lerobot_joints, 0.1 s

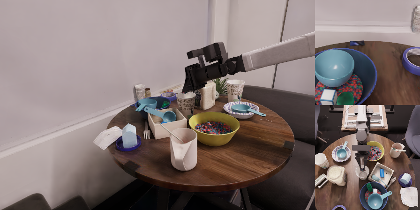R joints 1 141 122 -1 0 0, 690 8 137, 94 0 -35, 0 -100 0, 15. Camera 214 619 391, 68 -63 -38, -70 -71 -8
{"j1.pos": 0.7, "j2.pos": 141.0, "j3.pos": 122.0, "j4.pos": -1.4, "j5.pos": 0.5, "j6.pos": 0.4, "grip.pos": 21}

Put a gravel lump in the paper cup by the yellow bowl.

{"j1.pos": 0.6, "j2.pos": 140.1, "j3.pos": 122.6, "j4.pos": -1.4, "j5.pos": 0.3, "j6.pos": 0.3, "grip.pos": 0}
